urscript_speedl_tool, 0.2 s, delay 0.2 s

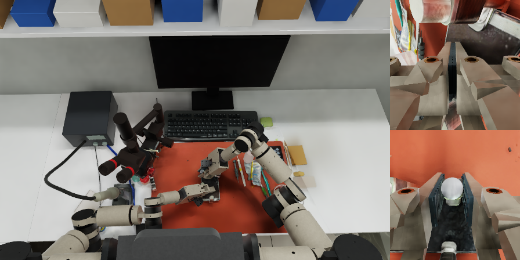R 40 1143 379, -42 91 -2, -6 0 100, 16. L 82 1156 309, 70 65 30, -60 76 -25, 0. Camera 1190, 1 89 46, 100 -1 0

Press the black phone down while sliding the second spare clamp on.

speedl(in_tool([0.000, 0.000, 0.000, 0.00, 0.00, 0.00]), a=5) # right
rq_move(154) # right
speedl(in_tool([0.000, 0.000, 0.000, 0.00, 0.00, 0.00]), a=5) # left
rq_move(253) # left
